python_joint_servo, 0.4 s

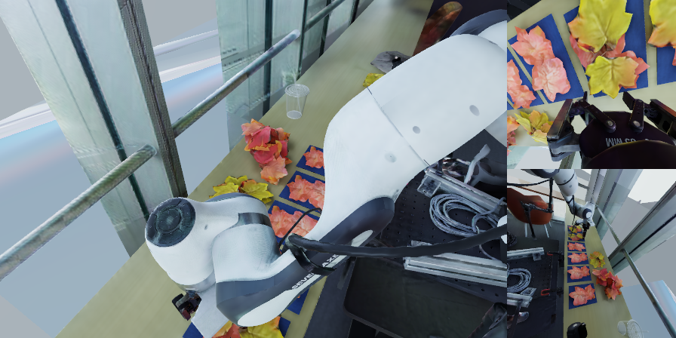R joints 46 62 -10 -74 -1 131 58, 570 423 30, 4 -17 -99, 28 95 -15, 81. Camera 345 637 682, 37 -64 -68, -87 -50 0
arm.servo_j([0.810, 1.078, -0.180, -1.284, -0.018, 2.287, 1.013])
arm.gripper.move(0.081)

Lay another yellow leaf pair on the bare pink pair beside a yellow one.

arm.servo_j([0.811, 1.040, -0.176, -1.303, -0.022, 2.268, 1.014])
arm.gripper.move(0.082)
